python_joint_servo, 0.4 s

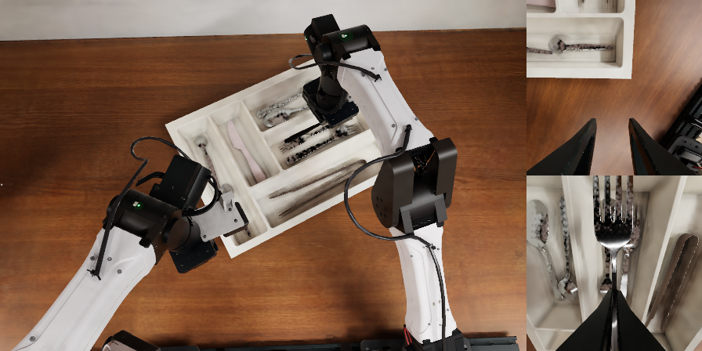R joints 17 142 135 -81 0 77, 468 -111 92, 3 1 -100, -87 -49 -3, 5. L joints -26 71 56 -64 6 38, 202 135 137, 8 -17 -98, -90 -44 0, 35. Camera 27 35 894, 37 -2 -93, -3 -100 0
right.servo_j([0.296, 2.472, 2.353, -1.415, 0.009, 1.345])
right.gripper.move(0.005)
left.servo_j([-0.452, 1.242, 0.969, -1.113, 0.104, 0.670])
left.gripper.move(0.035)

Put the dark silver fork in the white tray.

right.servo_j([0.302, 2.502, 2.260, -1.317, 0.009, 1.411])
right.gripper.move(0.000)
left.gripper.move(0.036)
